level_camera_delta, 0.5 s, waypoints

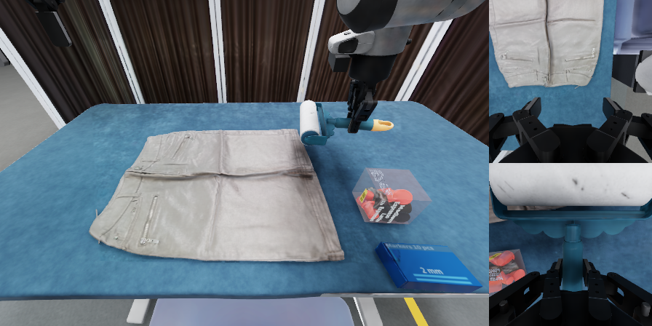R 265 247 422, 7 100 -2, 21 1 98, 27. L -250 51 260, -1 100 0, -3 0 -100, 85. Camera 361, -1 67 74, 100 1 0

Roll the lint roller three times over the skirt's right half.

R386473422487590480473
